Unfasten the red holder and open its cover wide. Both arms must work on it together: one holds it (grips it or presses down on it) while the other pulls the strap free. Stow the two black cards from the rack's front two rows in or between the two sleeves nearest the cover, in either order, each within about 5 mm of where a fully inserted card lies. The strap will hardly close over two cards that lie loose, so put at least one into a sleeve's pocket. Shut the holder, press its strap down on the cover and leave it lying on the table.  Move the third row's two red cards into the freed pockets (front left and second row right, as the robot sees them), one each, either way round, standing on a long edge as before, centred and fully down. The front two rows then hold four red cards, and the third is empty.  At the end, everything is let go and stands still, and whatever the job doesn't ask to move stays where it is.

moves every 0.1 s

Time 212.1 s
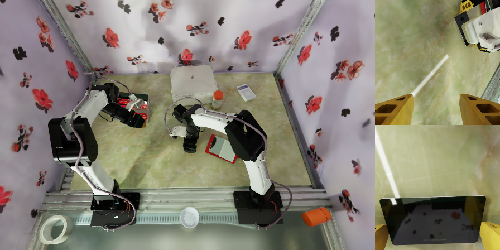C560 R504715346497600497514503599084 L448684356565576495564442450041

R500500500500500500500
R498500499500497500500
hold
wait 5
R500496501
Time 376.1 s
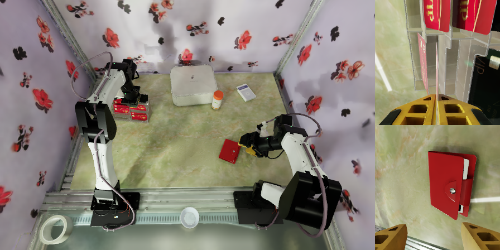C560 R560692332443578524572562469049 L432689386503600505510495599001

L500500495
L500499499503500500500
L501499501505500500500
L501498502505500500500
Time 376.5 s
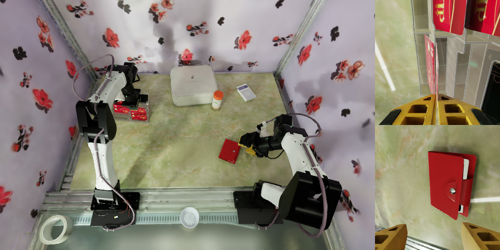C560 R560692332443578524572562469049 L432693384502600501510498599001

L501495503506500500500
L501490504506500500500
L501489503506500500500
L501488503506500500500
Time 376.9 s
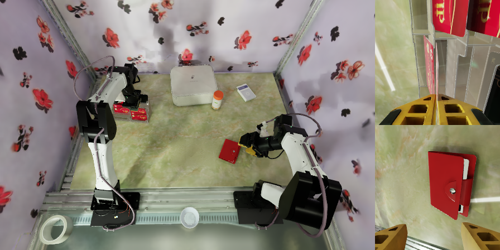C560 R560692332443578524572562469049 L432695384502600502510498599001

L501488503506500500500
L501487502505500500500
L501488502505500500500
L501490502504500500500
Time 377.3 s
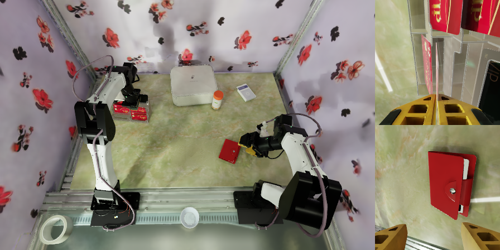C560 R560692332443578524572562469049 L432693384502600505510495599001

L501495501
hold
L500503500
L500503500
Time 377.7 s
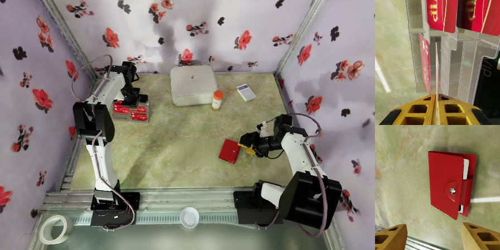C560 R560692332443578524572562469049 L432691385503600507510492599001

L499502500
L499502500
L499502500
L500502500
L500502500
L499502500
L499502500
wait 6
L500505499
L500509498
L500512498
L499512499
L499510502
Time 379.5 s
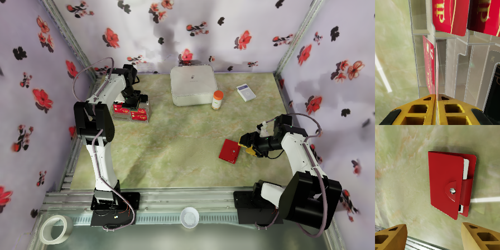C560 R560692332443578524572562469049 L432695384503600505510494599001

L500509503
L500506503
L500507502
L499508501
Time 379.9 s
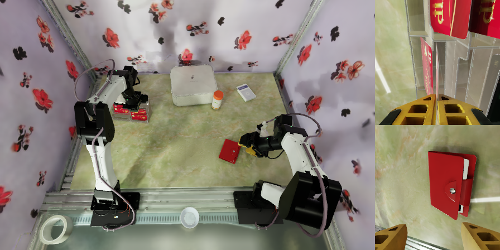C560 R560692332443578524572562469049 L432696384503600506510493599001

L500509501
L500509501
L500506502
L499504501
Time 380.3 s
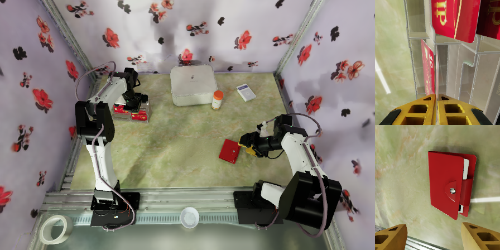C560 R560692332443578524572562469049 L432699384503600506510494599001

L499502502
L500502502
L500502501
L500502502
L499502502
L499502501
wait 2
L500501502500500500510
L500501503500500500510
L501499505500500500509
